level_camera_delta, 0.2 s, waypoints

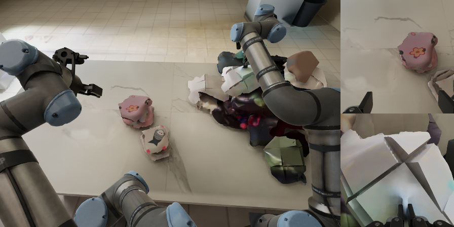R 443 649 871, 4 100 2, 15 -2 99, 9. L -318 478 468, 1 87 49, 100 2 -7, 88. Camera 905, -1 79 62, 100 1 0

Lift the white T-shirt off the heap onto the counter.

R501485499499500501491
